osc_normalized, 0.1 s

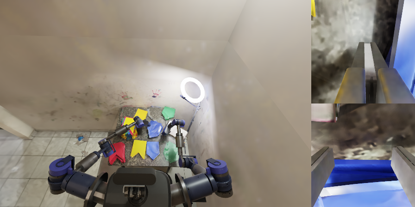R 563 -173 35, 15 28 -95, -89 45 -1, 51. L 634 24 37, 27 -26 -93, -25 -95 20, 0. Camera -96 -66 1356, 63 -1 -78, 1 -100 2

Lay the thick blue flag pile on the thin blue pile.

[0.002, -0.005, -0.006, 0.000, 0.000, 0.000, -0.12, -0.004, -0.005, -0.005, 0.000, 0.000, 0.000, 1.00]
